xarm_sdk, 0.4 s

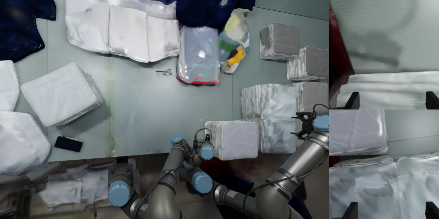R 359 -752 388, 0 0 -100, 99 -13 0, 88. L 207 -374 62, -2 -47 -88, 100 -6 0, 88. Camera 453 196 1081, 1 -23 -97, -1 -97 23
right.set_servo_cartesian([358.8, -752.5, 387.6, -179.8, -0.2, 82.7])
right.set_gripper_position(849)
left.set_servo_cartesian([207.4, -374.0, 61.6, 179.8, 28.0, 86.7])
left.set_gripper_position(850)

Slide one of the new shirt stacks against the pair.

right.set_servo_cartesian([358.7, -752.5, 387.5, -179.8, -0.3, 82.7])
right.set_gripper_position(850)
left.set_servo_cartesian([203.0, -393.1, 60.4, 179.8, 28.0, 88.2])
